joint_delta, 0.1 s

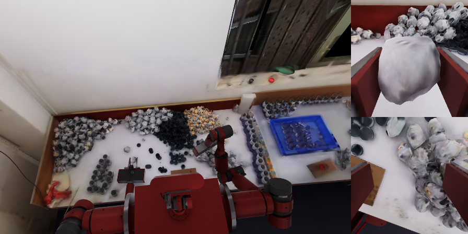R joints 132 -100 -98 -108 -1 143 -14, 371 -191 171, 13 5 -99, 43 -90 1, 64. L joints -44 -117 113 -119 38 -2 -2, 386 253 93, 99 -8 -14, -8 -100 0, 39. Camera -105 7 1372, 52 -4 -85, -10 -99 -2

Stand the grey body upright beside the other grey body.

R496515512489505504494501 L476444418526488466505461
